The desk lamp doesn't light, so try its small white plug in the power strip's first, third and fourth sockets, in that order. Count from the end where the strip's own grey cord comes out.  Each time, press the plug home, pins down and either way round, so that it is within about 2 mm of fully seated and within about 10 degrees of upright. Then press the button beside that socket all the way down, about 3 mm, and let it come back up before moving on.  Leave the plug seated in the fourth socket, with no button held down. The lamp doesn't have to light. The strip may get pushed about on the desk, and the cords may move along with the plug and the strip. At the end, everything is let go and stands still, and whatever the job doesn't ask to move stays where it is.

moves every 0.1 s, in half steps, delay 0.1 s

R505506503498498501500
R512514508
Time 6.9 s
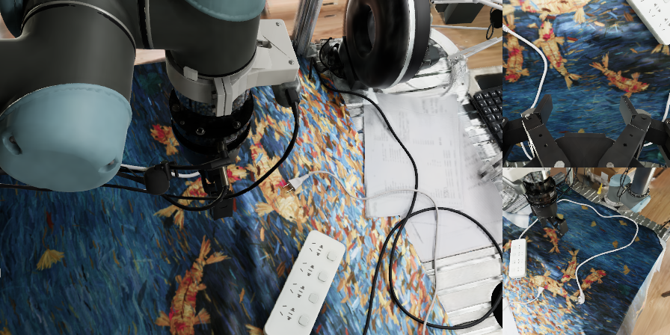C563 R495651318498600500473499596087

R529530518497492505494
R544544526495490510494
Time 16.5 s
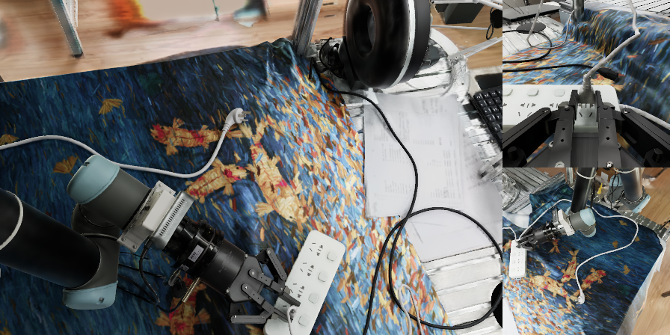C563 R531690279583537458546500589024

R501506502
R501508502
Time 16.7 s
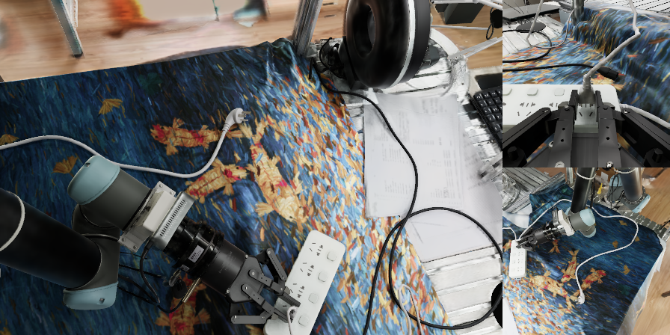C563 R531690279583537458546500589024

R501506502
R501504502
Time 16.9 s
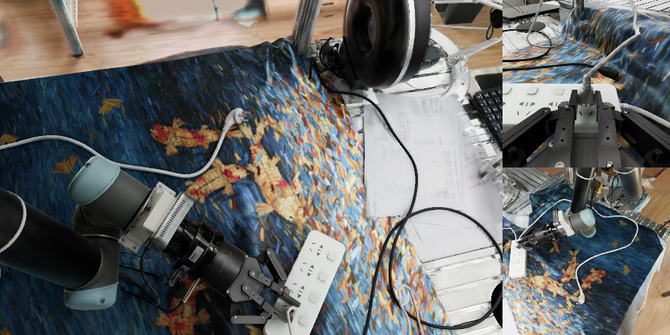C563 R531691279583537458546500589024

hold
hold
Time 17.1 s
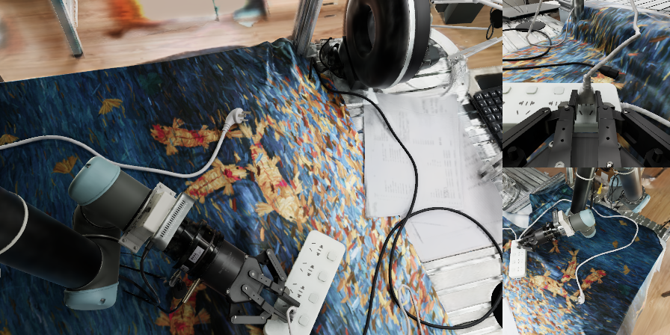C563 R531691279583537458546500589024

hold
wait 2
R500500500503506503521
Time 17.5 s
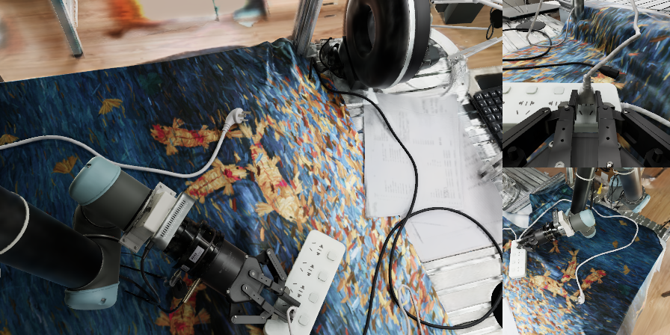C563 R531691279583537458546500589024

R500498497504510505521
R500498497510522512522
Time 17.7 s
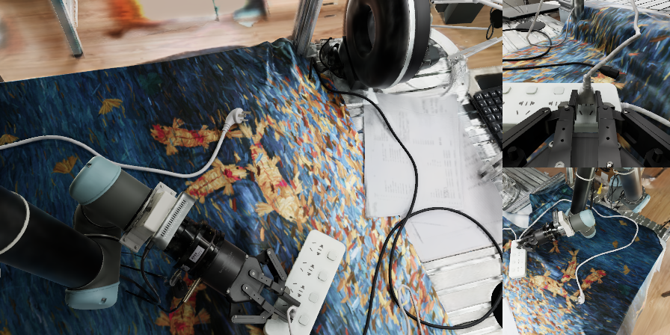C563 R531691279582537457546500589024

R500494497513532518522
R500492494519548526522
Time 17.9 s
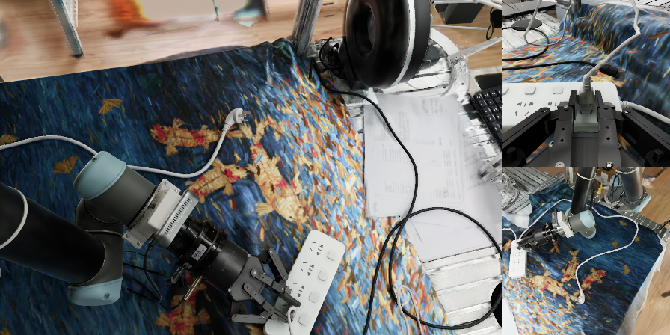C563 R531692279580540455549500587033

R499488496525560532507
R498486494529570533500
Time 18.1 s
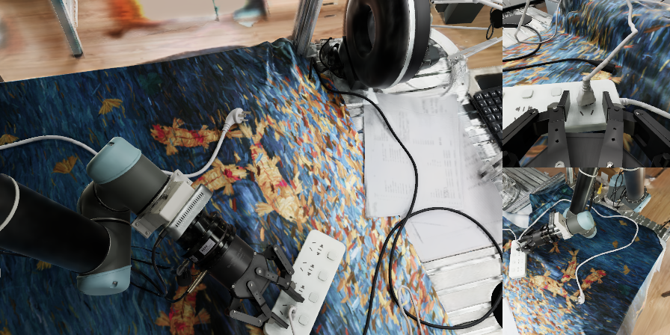C563 R532692279573546450557499582045

R496482495533576535500
R495480497536580532500
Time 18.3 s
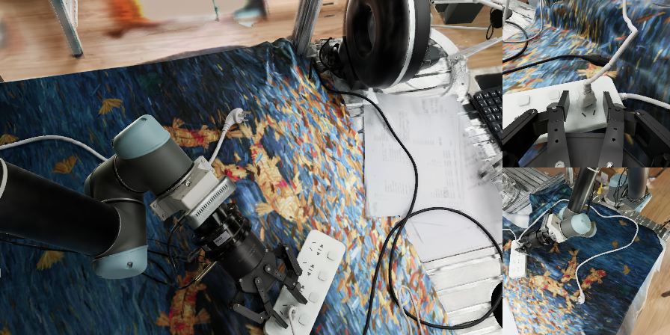C563 R532692279560556443570499571047

R493478495540582531500
R492478497546586529500
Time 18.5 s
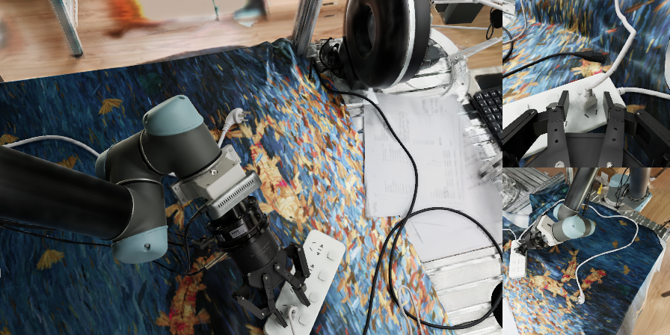C563 R532692279548563439580499561047

R489478496549590526500
R487482498552592521500
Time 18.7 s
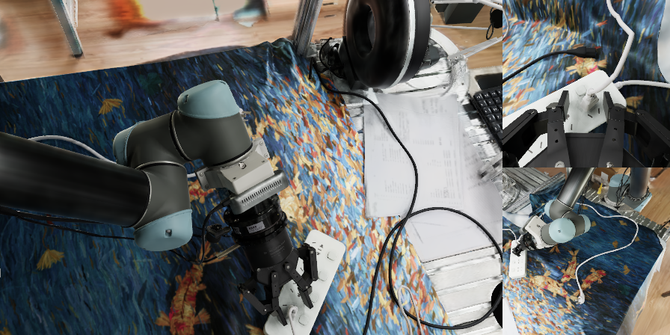C563 R533691279538569438586499551047

R485484497553592518500
R483490499551592514500
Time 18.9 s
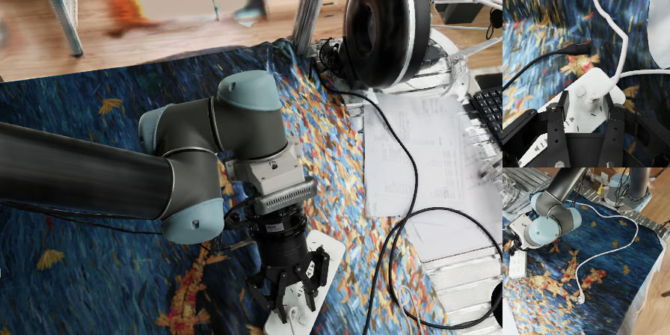C563 R533690278523577441594498534047

R484492500548592509500
R487494500539592503490
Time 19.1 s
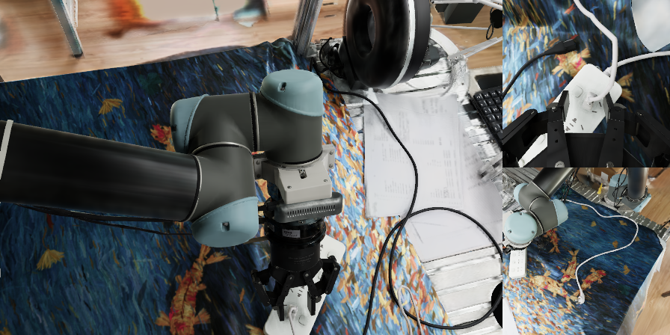C563 R532690278507585448599498511047

R490496501533592501490
R493498501523584499485
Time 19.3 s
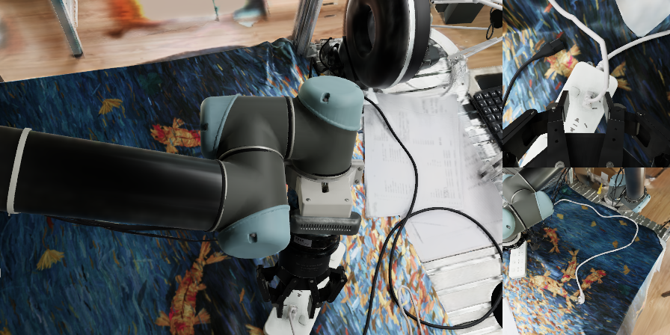C563 R531689279497589455600499491047

R493498501516578500485
R494500500508562501489
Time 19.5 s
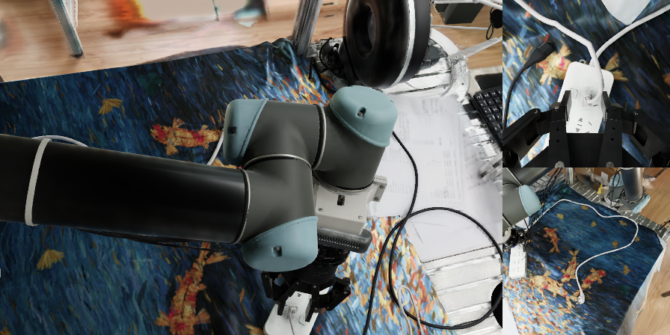C563 R531689279492591459597499478039

R494500500506548500493
R496500498503532500500
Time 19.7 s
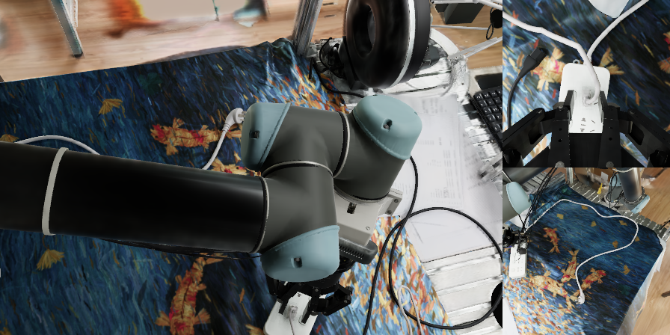C563 R531689279485592463592500462032

R497500500501518502500
R499500498500510500500
